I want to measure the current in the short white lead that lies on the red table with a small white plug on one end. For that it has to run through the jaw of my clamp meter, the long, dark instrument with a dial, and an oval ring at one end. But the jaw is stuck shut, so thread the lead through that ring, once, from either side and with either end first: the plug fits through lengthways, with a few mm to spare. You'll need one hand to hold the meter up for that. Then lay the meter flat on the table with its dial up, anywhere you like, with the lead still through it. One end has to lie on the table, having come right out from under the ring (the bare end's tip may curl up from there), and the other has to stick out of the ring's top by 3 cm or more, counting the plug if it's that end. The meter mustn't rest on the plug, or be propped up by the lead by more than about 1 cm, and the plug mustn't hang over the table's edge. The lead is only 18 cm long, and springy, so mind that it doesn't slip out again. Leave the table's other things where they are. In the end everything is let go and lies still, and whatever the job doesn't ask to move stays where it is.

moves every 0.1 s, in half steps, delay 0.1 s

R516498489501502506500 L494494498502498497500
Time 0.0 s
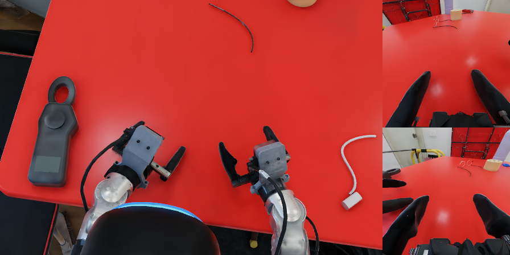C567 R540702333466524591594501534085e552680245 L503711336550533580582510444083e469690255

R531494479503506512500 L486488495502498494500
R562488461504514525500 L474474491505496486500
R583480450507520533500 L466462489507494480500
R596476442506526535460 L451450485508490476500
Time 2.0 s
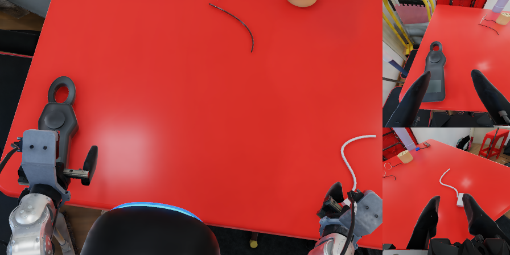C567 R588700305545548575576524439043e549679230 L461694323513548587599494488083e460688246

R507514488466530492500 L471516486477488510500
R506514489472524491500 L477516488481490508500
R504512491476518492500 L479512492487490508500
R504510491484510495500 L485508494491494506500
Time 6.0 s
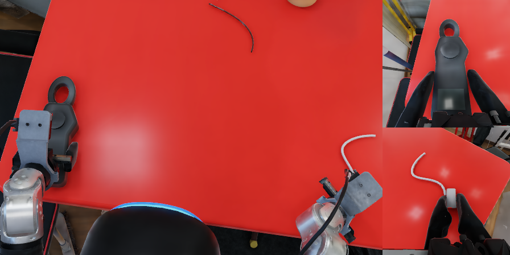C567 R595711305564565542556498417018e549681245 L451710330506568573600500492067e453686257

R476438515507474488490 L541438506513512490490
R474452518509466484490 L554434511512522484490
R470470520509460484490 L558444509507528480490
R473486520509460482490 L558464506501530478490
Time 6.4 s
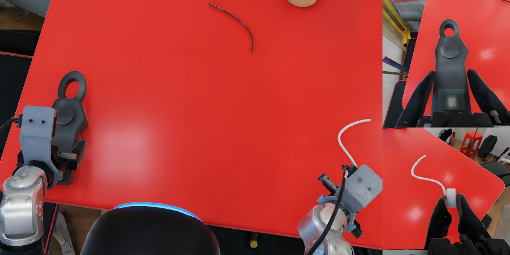C567 R592702307561558554568496427018e552680241 L457703329515566574599494485067e453686259

R477488520510462480490 L556474505498530479490
R478492519513462480490 L554482505496532479490
R480494517513462480490 L554486505494532481490
R481496516510462480490 L556488505494532478490
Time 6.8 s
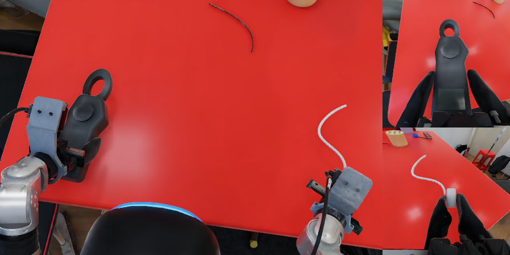C567 R588701310552548571583491445018e555678234 L465700330534565567594482470067e450684263

R481496516510462480490 L556486505494532478490
R480496513510462480490 L554484505494532478490
R482498511510464480490 L554484505497532478490e478478526
R483496512511464478490 L555484504495532476490e479478524
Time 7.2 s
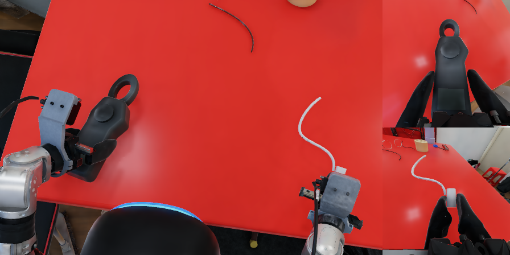C567 R584700313538538584592484465018e558675230 L473700330552565556585470456067e448682268

R484498511510464480490 L556482505495532476490
R486498509510464480490 L558478506496532475490
R487498508510464480490 L555480504496532475490
R487498508511464478490 L552480504495532476490
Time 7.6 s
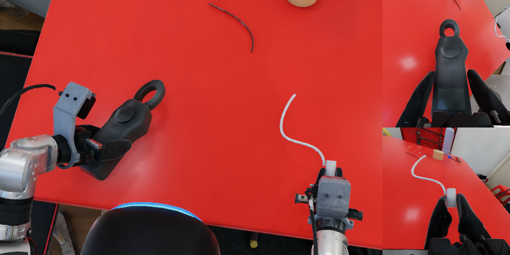C567 R580699316521528594596475486018e561673229 L482700330568561542572458445067e445678272

R486498509510464477490 L552480504495532476490
R484498508508464479490 L552478504495530476490
R485500506508464479490 L550480503494530475490
R486500505510464480490 L549478505494530475490
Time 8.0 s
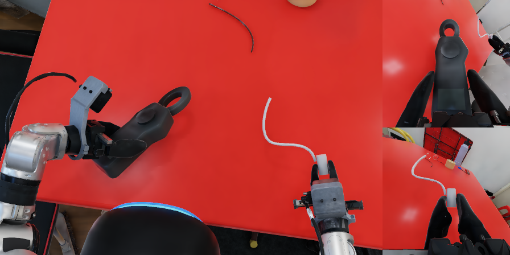C567 R576698319501520598593463506018e564672232 L490699329580554525556447436067e446675278

R488500506510464480490 L546480505495530476490
R489500504508464479490 L544480505495530476490
R489502504508464479490 L546480505495530476490
R489504502507466480490 L544480505494528478490
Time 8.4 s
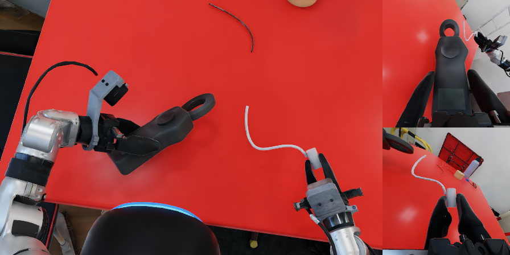C567 R572697321480515597584451525018e567672238 L498699329589545507537437432067e450672284

R490504500507466480490 L539480505496526479490
R494504498506474485490 L531480506498520483490
R497504498504478488490 L525480506499516484490
R504506495502490494490 L515480506501510488490
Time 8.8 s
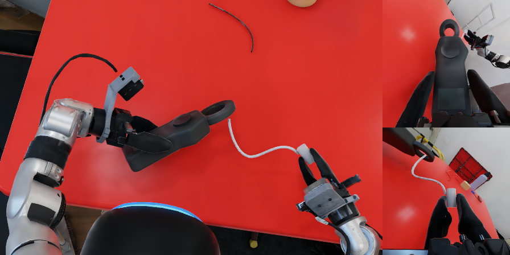C567 R568696323461513591571441538018e568671247 L504698329593536493522431431067e455670290

R508504493 L510478507504506491490
R510504493 L507476508505502494490
R508500496 L508472509506502492490
R508500499 L508472509506502492490
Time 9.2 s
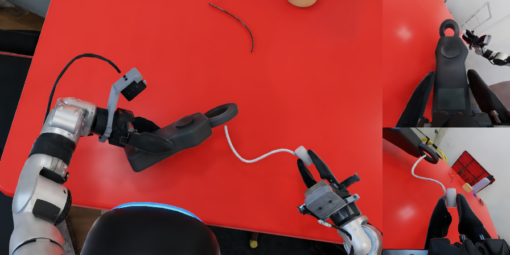C567 R568697322458513590568439541018e569670250 L505699328593535490519430432067e457669292

R508500499 L508472509505502494490
R508500499 L507476508503502492490
R504498501 L505484504502500494490
R504498501 L503490502
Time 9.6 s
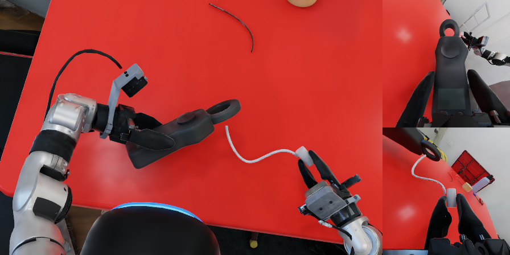C567 R568697322458514590568439541018e569670250 L506697329594534490517431430067e457668292

L502496501
hold
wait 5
R498496503
R496492509
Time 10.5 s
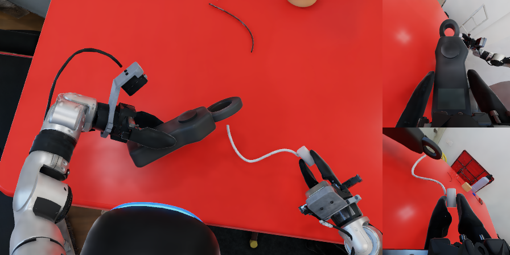C567 R569697322459513590569439540018e569670250 L506696330594532490516431430067e458668293

R487484518
R483480522
R484478528
R486476532
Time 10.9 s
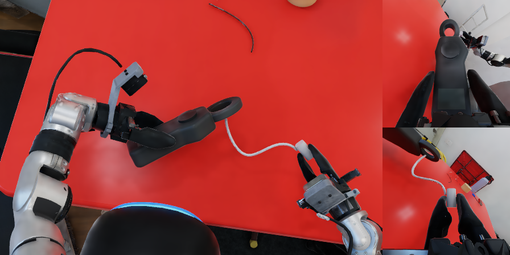C567 R567695325459513590569439540018e569670249 L506696330594532490516431430067e457668293

R488472536
R487468538
R479476542489502504490 L501504496508496509490
R469486544478506509490 L500508493517490518490e465512476
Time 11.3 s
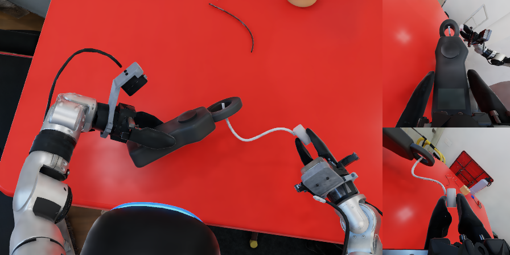C567 R565690331460514590569440540018e570669250 L506696330594533491517431430067e457668292

R468504536466512515490 L506506489525486524490e459520464
R472518527462514517490 L515500486529486524490
R476528519461514518490 L520502483531486526490
R479534514461514518490 L512500491534484528490
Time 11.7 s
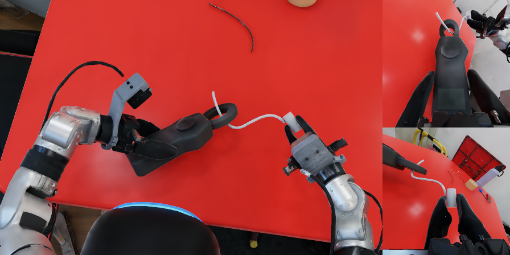C567 R561692336464528589576454545018e570669251 L506700327588548503534444425067e451672286

R478538509461514518490 L509502494536482529490
R479542502461514518490 L512506494536482529490
R480544497461514518490 L513508492534482528490
R481544496461516518490 L509510494536482529490
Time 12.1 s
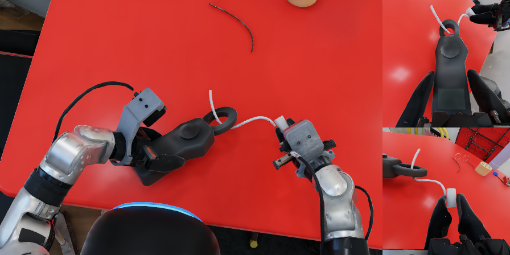C567 R559700337469546583585474546018e569669253 L508702324577561521549465420067e451677280

R482548494461516518490 L507518498536480532490
R483554490462514517490 L507526498536480532490
R487548490470510513490 L507526498531484526490
R490542493477508510490 L504522498524488518490
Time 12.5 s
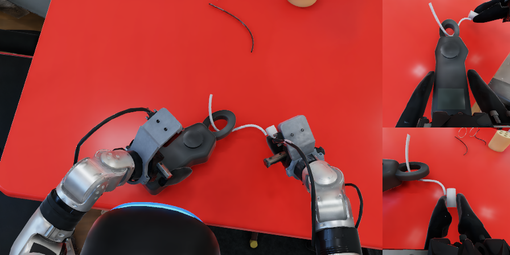C567 R556709335471561574591494542018e567670257 L510707322562568538561488422067e455682275

R491526498488504506490 L502512504517492510490
R492514501495502504490 L502506507512496507490
R492504504 L501504506508498503490
R494500505 L499502504506498502490
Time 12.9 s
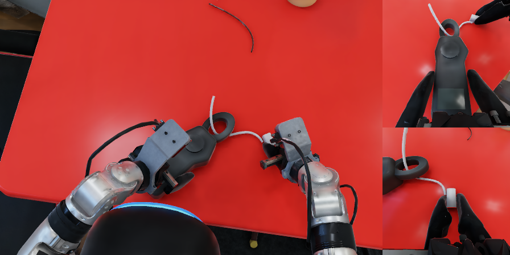C567 R556714334471566569592500539018e566671258 L510709322557569545564498423067e456684272

R492500504 L498502503
R493500502 L498502503
R493500502 L498502503
R493500502
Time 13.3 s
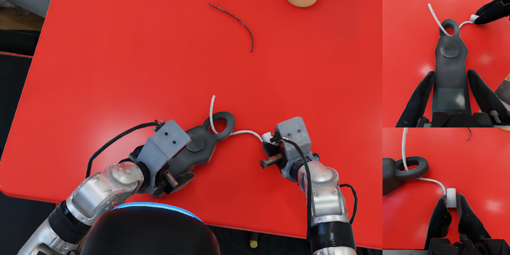C567 R556713334471565570592501538018e566671259 L510709322557568546564499423067e456684272

R496500502
hold
hold
hold
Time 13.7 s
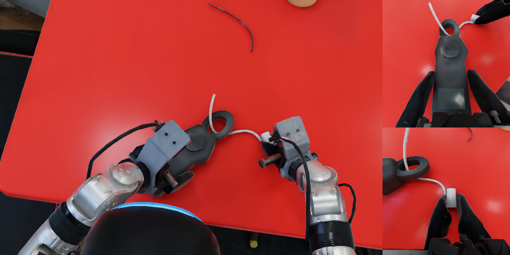C567 R555713335470565570592501539018e565671259 L510710322556568547564500423067e456684271

hold
R498500499501498498525 L501500498500500500517
R500500500500500500525 L501500498500500500517
R500498500500500500519 L500500500500500500514
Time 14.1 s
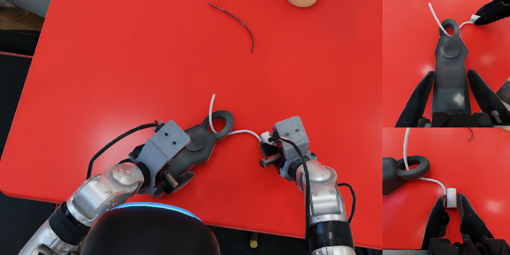C567 R555714335470566569592501539031e565671259 L510709322556568547564500423075e456684271

hold
L497504500
R502496501
hold
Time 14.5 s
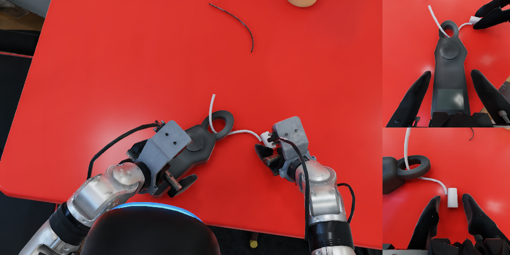C567 R554714334470566569592501540041e566671259 L510709322557567548564500423082e456684271

R506486492503500500500 L495486496501500498500
R509474482504500501500 L492470494504500495500
R513452467509500504500 L487442488508500489500
R513436460512500507500 L484426481510500483500
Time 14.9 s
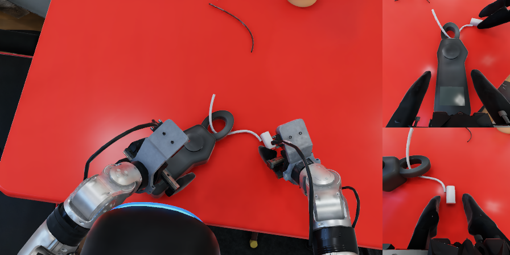C567 R556711332470565570592500539041e567670256 L509706322557566550565501424082e456684271

R511438466512500507500 L486428482509502484500
R505444474511498506500 L489440484510502487500
R501466486506498505500 L496468489503502492500
R500484493 L500486493
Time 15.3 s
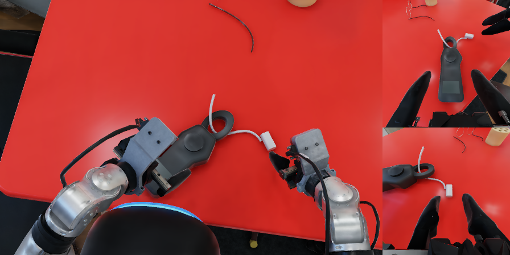C567 R559702326469560574592499539041e570669248 L506695321561558554565501424082e454684269

R500496500 L502498494
L504498495
L504498495
L504498495
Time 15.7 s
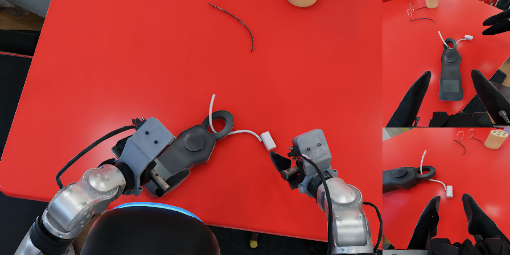C567 R558701326468559574592499540041e571669247 L506694320561557554566501425082e454684269

L502498497
hold
hold
hold
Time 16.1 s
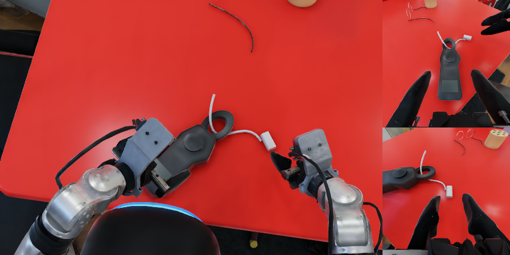C567 R559701326468559574592500540041e571669247 L506694320562557553565500424082e454684269

hold
hold
hold
hold
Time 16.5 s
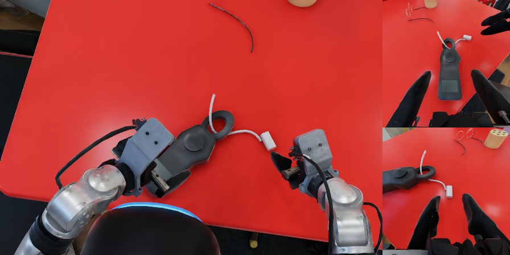C567 R559701326468559574592500540041e571669247 L506694320562557553565500424082e454684269

hold
hold
hold
hold
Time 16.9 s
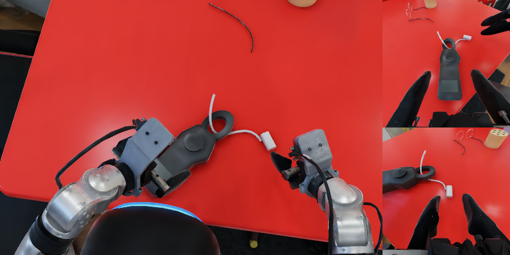C567 R559701326468559574592500540041e571669247 L506694320562557553565500424082e454684269

hold
hold
hold
hold
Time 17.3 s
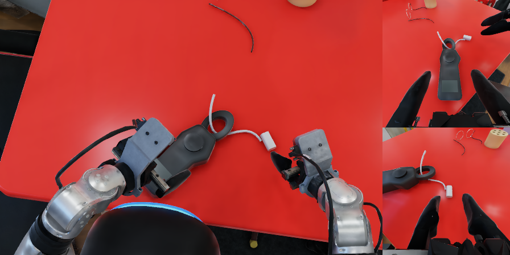C567 R559701326468559574592500540041e571669247 L506694320562557553565500424082e454684269

done
